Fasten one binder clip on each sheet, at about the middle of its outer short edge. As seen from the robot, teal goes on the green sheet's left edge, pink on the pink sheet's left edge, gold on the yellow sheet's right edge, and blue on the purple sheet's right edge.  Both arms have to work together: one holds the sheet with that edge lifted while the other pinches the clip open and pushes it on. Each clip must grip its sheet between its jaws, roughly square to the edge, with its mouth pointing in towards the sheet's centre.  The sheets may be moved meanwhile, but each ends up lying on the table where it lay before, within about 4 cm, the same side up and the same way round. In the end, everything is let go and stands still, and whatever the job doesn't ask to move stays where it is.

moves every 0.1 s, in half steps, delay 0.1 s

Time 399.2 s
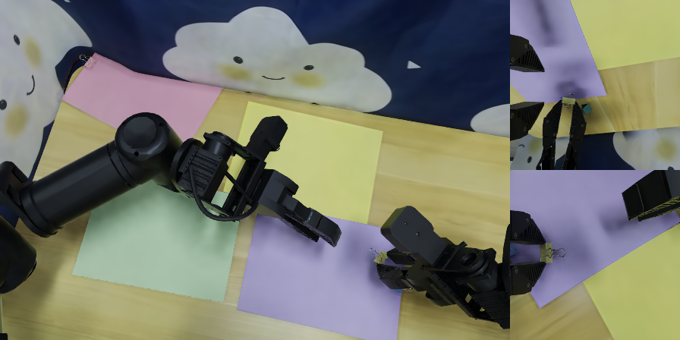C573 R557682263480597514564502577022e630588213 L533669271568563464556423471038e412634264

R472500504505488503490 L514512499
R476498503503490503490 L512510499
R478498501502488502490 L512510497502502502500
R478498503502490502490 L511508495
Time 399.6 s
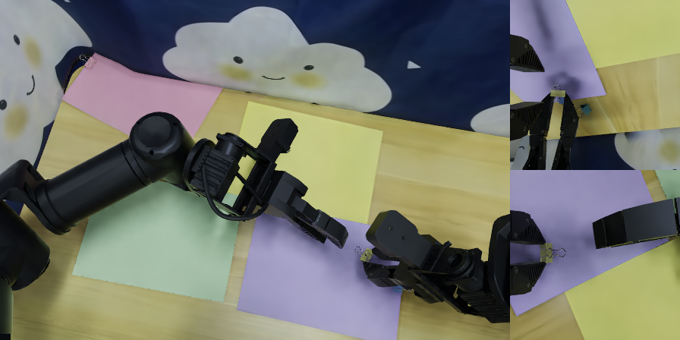C573 R552682264477596514557501582022e629589216 L536672271568563463556423469038e416635266

R482496502502490502490 L510508498500504500500
R484496503502492502490 L510508498
R482496504502492502490 L510508498
R483496506505492503490 L509506496
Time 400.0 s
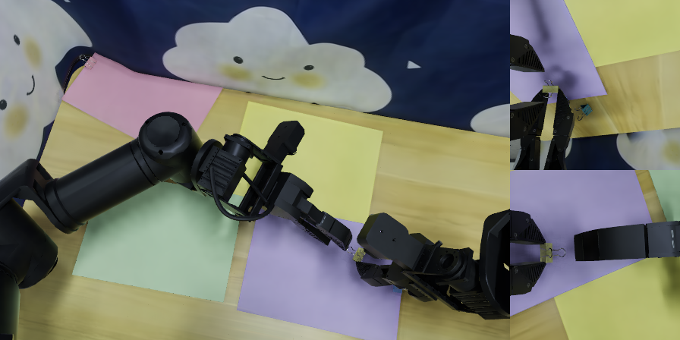C573 R549682264476596514553501585023e628589218 L538673270567563461555423469038e418635266

R486496503502494502490 L506504499502502502500
R494498499 L504504499
Le508506498
hold
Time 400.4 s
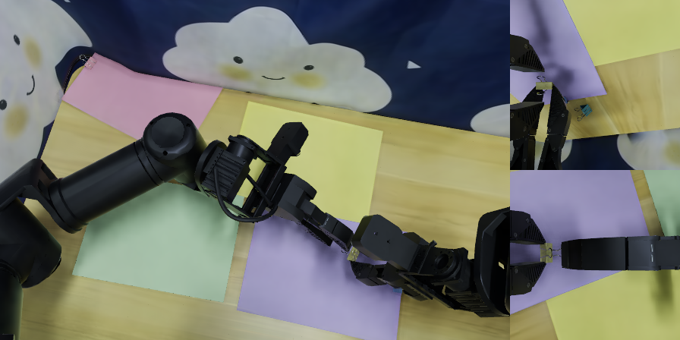C573 R548682264475596514551501586023e628589219 L538674270566564461555423468038e419636266

hold
hold
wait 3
R500500500500500500508 L511510494
L519522485
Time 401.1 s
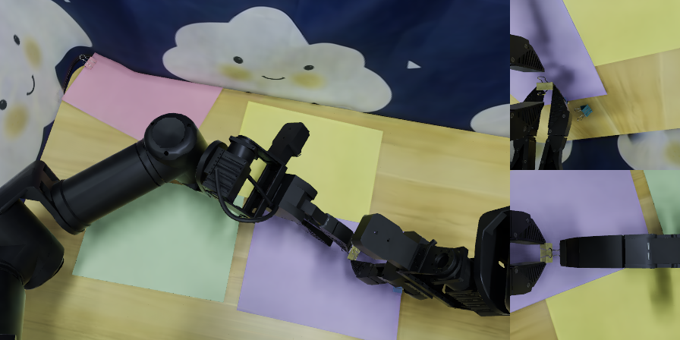C573 R548682265475596514551500586023e628589219 L540675270566564462555424467038e421637265

L522524481
L520524481
L514516489
L508510490
